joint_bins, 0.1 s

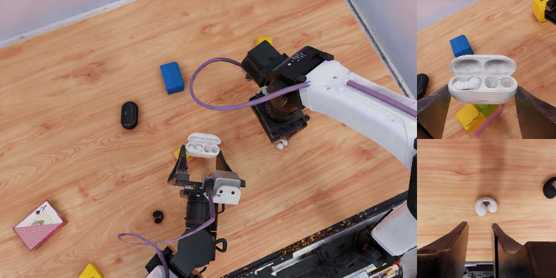R joints 16 105 72 -57 1 12, 280 -226 48, 1 -3 -100, 7 -100 3, 27. L joints -64 113 39 76 -37 16, 296 -51 111, 89 -45 1, -43 -86 -26, 68. Camera 157 -6 755, 24 -10 -96, -39 -92 0

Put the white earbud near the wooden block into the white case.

127 128 126 129 128 125 78 128 127 128 129 128 128 154
